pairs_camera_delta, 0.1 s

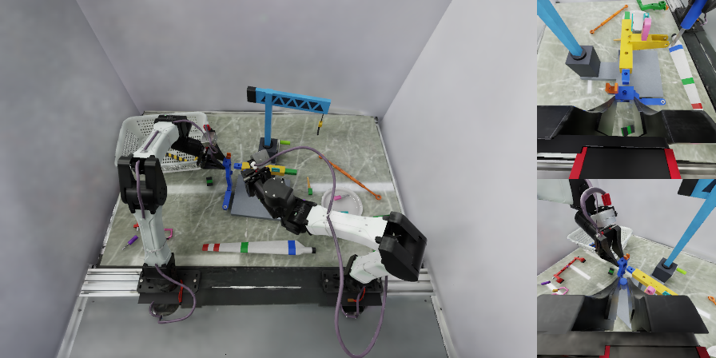R -72 -23 825, -55 -68 49, 84 -45 31, 14. L -164 -59 957, 91 29 29, -11 85 -52, 32. Camera 952, 2 -50 -86

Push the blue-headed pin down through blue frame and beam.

R: grip=-14 | L: position x=+6 y=+2 z=+4 rotation rx=+0.5 ry=-0.9 rz=+0.1 grip=-32
